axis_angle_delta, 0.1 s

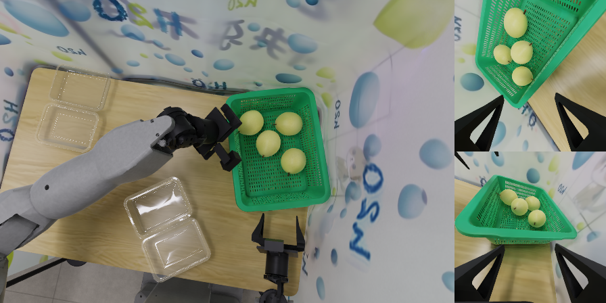R 364 -252 107, 93 -2 -36, 10 -95 29, 89. L 569 -72 166, 21 -46 -86, -68 57 -47, 90. Camera 428 -91 842, 14 2 -99, 15 -99 0

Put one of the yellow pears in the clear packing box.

left position: 1.2 -4.0 0.6; rotation: 0.51 0.20 -0.83 9.6; gripper: 8.9
